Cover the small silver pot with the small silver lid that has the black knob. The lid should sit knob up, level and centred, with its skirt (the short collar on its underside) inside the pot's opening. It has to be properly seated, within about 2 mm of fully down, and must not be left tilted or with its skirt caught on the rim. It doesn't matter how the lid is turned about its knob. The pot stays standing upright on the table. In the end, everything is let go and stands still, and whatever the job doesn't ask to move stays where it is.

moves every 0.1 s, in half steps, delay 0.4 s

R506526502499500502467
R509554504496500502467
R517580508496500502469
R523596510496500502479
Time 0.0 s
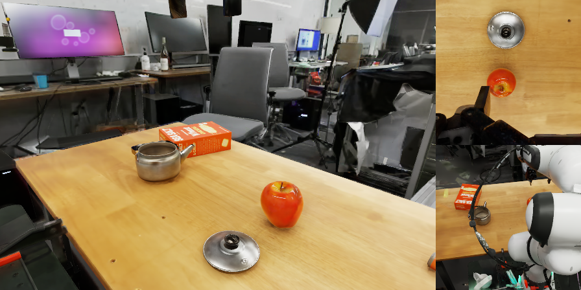C521 R499497335507599509429499570082e396414259

R527600508496500502489
R528600506496500502500
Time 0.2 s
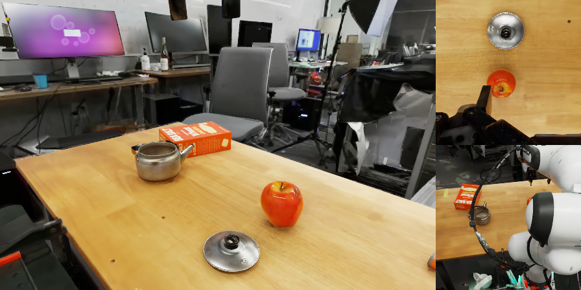C521 R499498335507599509429499570075e397413260

R526598505496500502500
R525596506
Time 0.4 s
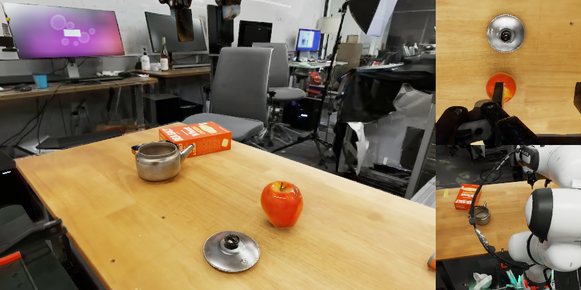C521 R499504335506599508429499570056e399412262

R525596506496498502500
R525598506
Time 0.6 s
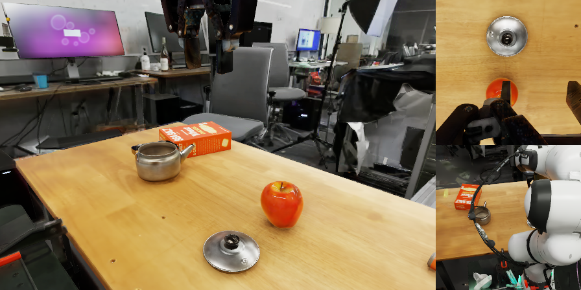C521 R500512336505600507429499571049e403411265

R524598508498496503500
R523600510498496503500
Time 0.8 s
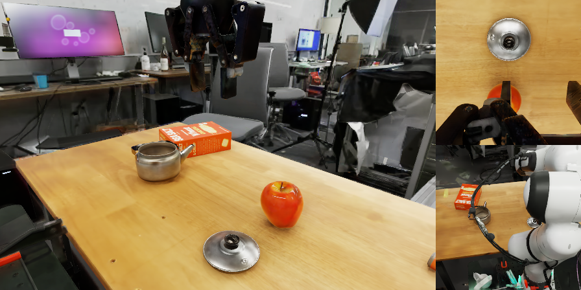C521 R502519336505600506430499571049e407409269

R523600510496496505500
R523600512
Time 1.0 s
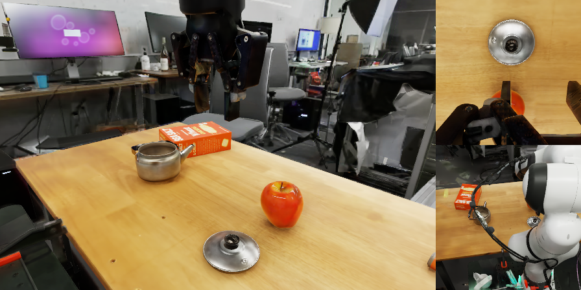C521 R503526336504600505430499572049e412408272

R523600512
R525600514498498503500
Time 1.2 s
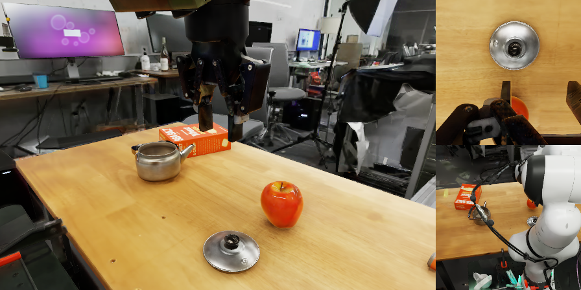C521 R504533337504600504430500572049e417407277

R526598512
R526596512498498503500
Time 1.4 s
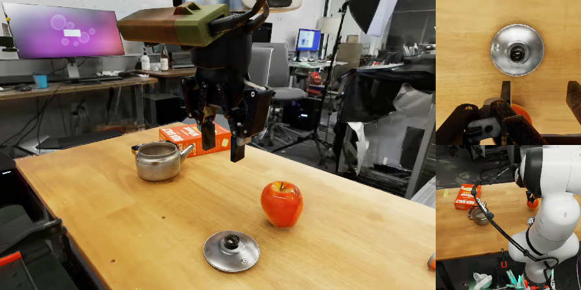C521 R505540337503600503430500571049e423407282

R524588511
R523576510499496502500
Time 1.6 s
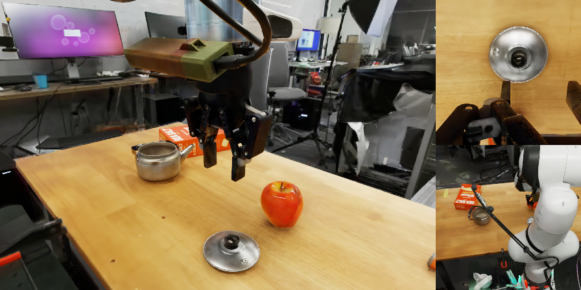C521 R506549337502600502430500571049e430408288

R520564510
R517548510
